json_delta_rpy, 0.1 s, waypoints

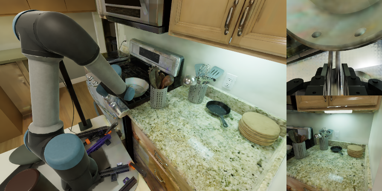R 392 465 94, 12 60 -79, -42 -69 -59, 15. Camera 72 -381 664, 47 65 -59, 81 -59 0

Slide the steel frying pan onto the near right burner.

{"arm": {"position": {"x": -5.0, "y": -0.6, "z": -4.0}, "rotation": {"roll": 0.0, "pitch": -0.1, "yaw": 0.1}, "grip": 0.00}}
